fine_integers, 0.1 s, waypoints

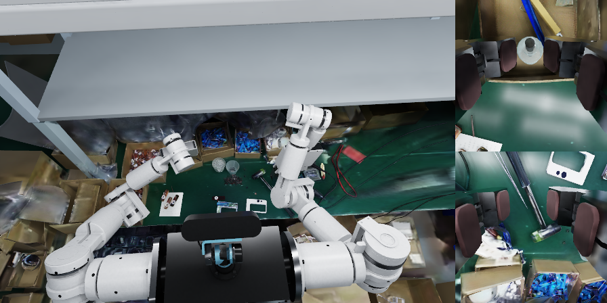R 413 -268 138, -2 18 -98, -10 98 18, 57. L 604 192 57, 35 5 -94, 19 -98 1, 36. Camera -101 -11 1277, 52 -2 -86, -6 -100 -2
41342,-26811,13813,1658,-31094,-2844,5717,60411,19197,5717,-30584,-2932,-5571,3557

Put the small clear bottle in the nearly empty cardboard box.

41361,-26822,13809,1862,-31110,-2901,5651,60314,19073,4728,-30622,-2942,-5642,3454
